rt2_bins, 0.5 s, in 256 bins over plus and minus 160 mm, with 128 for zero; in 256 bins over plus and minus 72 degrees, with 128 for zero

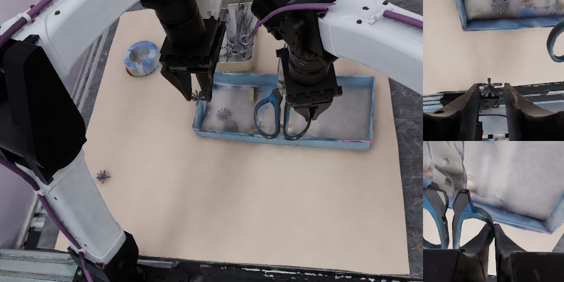R 322 54 85, 25 12 -96, 29 -96 -5, 8. L 298 225 157, 2 0 -100, -3 -100 0, 28. Camera -82 -29 703, 45 32 -84, 24 -94 -23

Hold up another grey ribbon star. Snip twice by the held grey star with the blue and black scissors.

0 103 120 136 138 93 125 255 132 120 122 128 128 130 177
